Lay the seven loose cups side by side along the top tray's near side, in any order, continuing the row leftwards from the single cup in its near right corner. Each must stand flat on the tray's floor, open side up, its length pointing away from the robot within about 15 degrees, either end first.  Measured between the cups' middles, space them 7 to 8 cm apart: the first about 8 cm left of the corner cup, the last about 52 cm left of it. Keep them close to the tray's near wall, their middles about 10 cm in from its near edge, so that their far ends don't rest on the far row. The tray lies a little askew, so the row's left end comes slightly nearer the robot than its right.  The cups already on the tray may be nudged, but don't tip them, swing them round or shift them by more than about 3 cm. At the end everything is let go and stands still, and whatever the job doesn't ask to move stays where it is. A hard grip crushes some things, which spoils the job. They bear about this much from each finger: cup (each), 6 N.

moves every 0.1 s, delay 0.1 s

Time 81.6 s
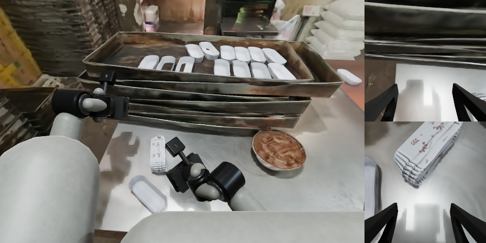C545 R492635330454572551574499568062e568608247 L442607376508568573599500490064e435595266

hold
B499505506
B497509512
B495513517
B493515518
B492516519
B492516519
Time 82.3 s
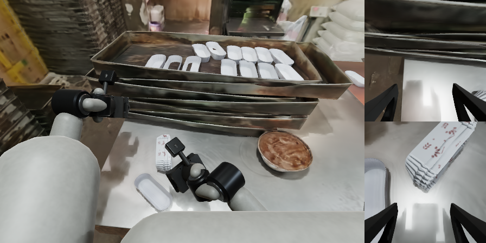C546 R494643323454572551573499568062e570615240 L444614369508567573600500490064e437603259

B492516519
B493516519
B493516519
B493516519
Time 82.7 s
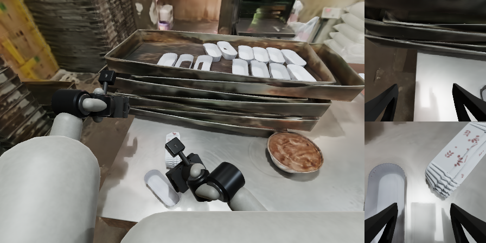C545 R492635325453572551573499568062e569608243 L442607371507567574600500491064e437595261

B492516518
B492516518
B492516519
B492516519
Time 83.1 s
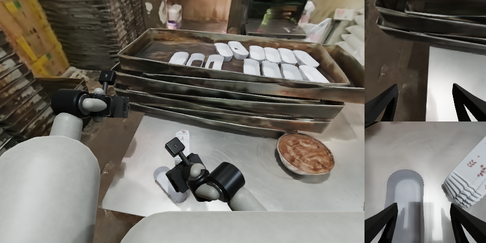C545 R491635328454572551574499568062e568608246 L441606375508567573599500490064e435595265

B494512513
B496509508
B498505503
hold
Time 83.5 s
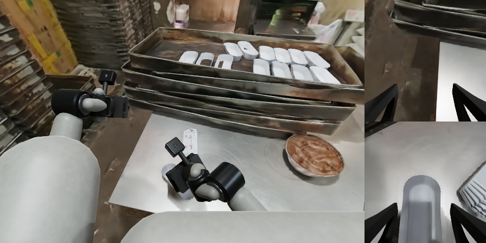C545 R497636331453572551573499568062e574608249 L447607377507567574600500491064e442596267

hold
hold
R501507498499501501519
R501515495499502501519
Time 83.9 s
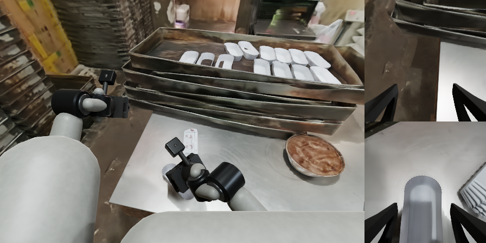C545 R497636331453572551573499568065e574608249 L447607377507567574600500491064e442596267

R501513495499502500511
R502511498
R502509503
R503511503
